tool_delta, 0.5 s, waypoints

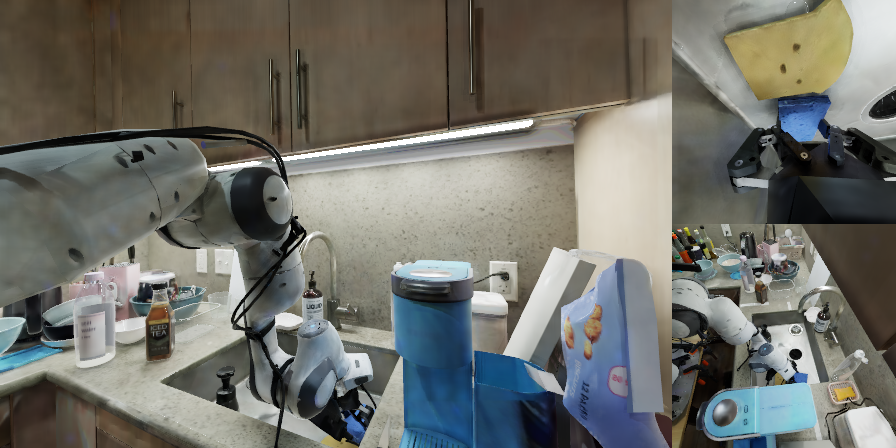R 49 533 706, 30 89 35, -73 -2 68, 66. Camera 388, 0 1 100, 100 2 0

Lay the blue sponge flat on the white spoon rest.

R475538428502498501460
